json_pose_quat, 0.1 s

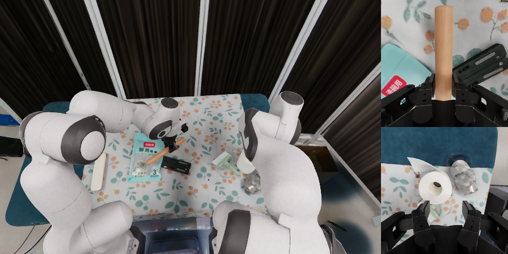R 332 -366 256, 0 0 -100, -99 -13 0, 52. L 423 42 85, -8 6 -99, -76 -65 2, 25. Camera -121 -33 1104, 55 -3 -83, -1 -100 3
{"right": {"position": [0.332, -0.366, 0.256], "rotation": [0.000, 0.751, -0.660, 0.000], "gripper": 0.052}, "left": {"position": [0.423, 0.042, 0.085], "rotation": [0.011, -0.907, 0.418, 0.051], "gripper": 0.025}}

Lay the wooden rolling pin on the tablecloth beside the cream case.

{"left": {"position": [0.400, 0.113, 0.115], "rotation": [0.014, -0.944, 0.327, 0.047], "gripper": 0.000}}
